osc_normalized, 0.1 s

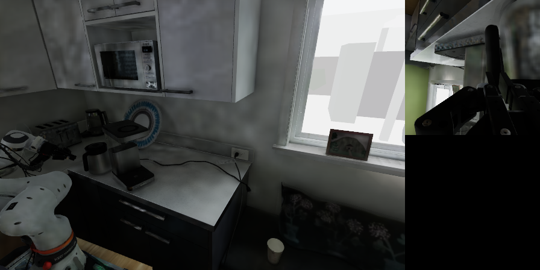R 400 416 334, 37 -80 -46, 90 44 -5, 13. Camera -299 -721 885, 86 35 -37, 37 -93 -2

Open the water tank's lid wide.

[0.026, -0.094, 0.046, -0.009, -0.022, 0.069, 0.99]
